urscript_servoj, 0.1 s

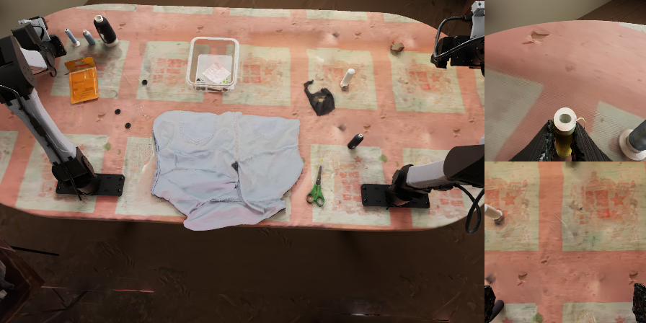R joints -14 77 99 -84 -6 -12, 275 -514 306, 47 -1 -88, -1 -100 1, 94. L joints 26 121 66 25 6 2, 504 690 45, 81 27 -52, 34 -94 3, 14. Camera -266 -6 962, 35 1 -94, 4 -100 0
servoj([-0.2399, 1.3455, 1.7284, -1.4699, -0.0977, -0.2139]) # right
rq_move(0) # right
servoj([0.4535, 2.1198, 1.1450, 0.4338, 0.0962, 0.0339]) # left
rq_move(217) # left

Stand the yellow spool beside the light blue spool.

servoj([0.4441, 2.1424, 1.1413, 0.5781, 0.0981, 0.0505]) # left
rq_move(229) # left
